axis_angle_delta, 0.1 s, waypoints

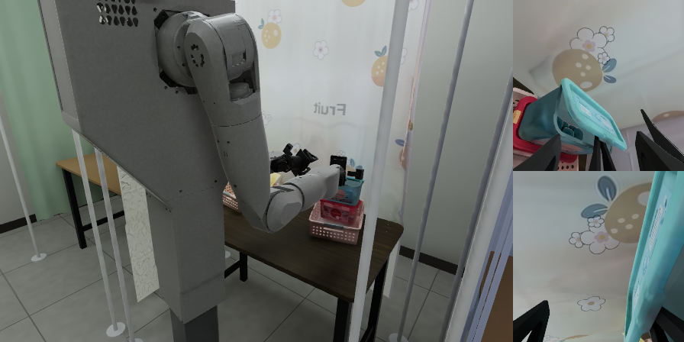R 741 -24 266, 85 50 -16, -15 -7 -99, 78. L 655 57 287, 97 -8 -22, 16 -50 85, 59. Base. Head 0 62. Camera -377 -756 723, 62 71 -34, 75 -66 0

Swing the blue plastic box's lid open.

right position: 5.0 0.6 3.9; rotation: 0.03 -0.99 -0.15 1.5; gripper: 7.8
left position: 0.0 0.0 0.0; rotation: -0.12 0.92 -0.36 0.2; gripper: 6.1
base: 0.0 0.0 0.0
head: 0.0 -0.5
